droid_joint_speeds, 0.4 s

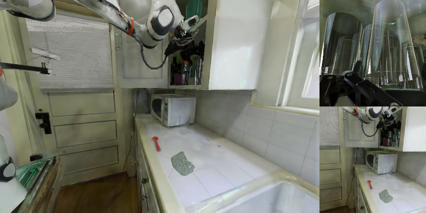R joints -13 13 7 -89 -4 151 2, 800 -94 482, 73 -9 -68, 12 99 0, 90. Camera 289 -475 353, 54 82 -19, 83 -55 1

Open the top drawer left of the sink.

[0.09, -0.40, -0.02, -0.44, -0.15, -0.24, 0.38, 0.00]
